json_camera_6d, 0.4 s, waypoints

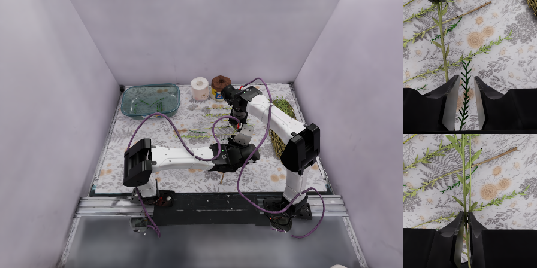R 168 -43 843, 17 16 97, 94 28 -21, 6. L 154 69 773, 34 -35 87, 91 35 -21, 22. Camera 850, -3 -51 -86
{"right": {"position": [0.168, -0.043, 0.843], "rotation": [0.303, -0.947, 0.105, 0.937, 0.276, -0.214], "gripper": 0.006}, "left": {"position": [0.154, 0.069, 0.773], "rotation": [0.233, -0.868, -0.439, 0.911, 0.352, -0.213], "gripper": 0.022}}

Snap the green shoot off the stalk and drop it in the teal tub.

{"right": {"position": [0.168, -0.043, 0.843], "rotation": [0.303, -0.947, 0.105, 0.937, 0.276, -0.215], "gripper": 0.000}, "left": {"position": [0.154, 0.068, 0.773], "rotation": [0.226, -0.870, -0.438, 0.913, 0.346, -0.216], "gripper": 0.019}}
